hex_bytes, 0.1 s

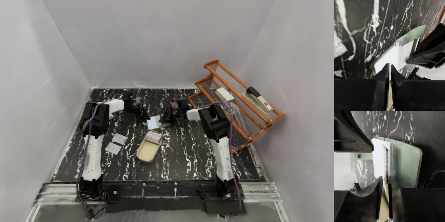R -30 788 536, -84 50 23, 53 84 13, 10. L -118 789 560, 76 63 18, 61 -78 14, 0. Camera 812, 1 79 62, 100 -1 0

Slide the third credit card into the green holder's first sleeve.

7F47FE80C800800800E34800800800800800800FFF
